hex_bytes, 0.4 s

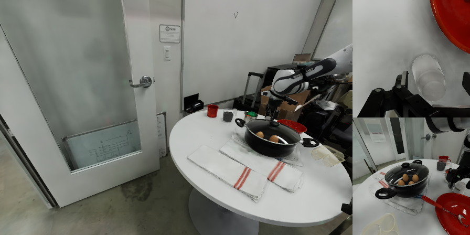R 651 469 863, 0 100 -4, -18 -4 -98, 72. Camera 516, 0 46 89, 100 -1 0

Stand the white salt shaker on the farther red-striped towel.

7FE8007F97FB7F5803240
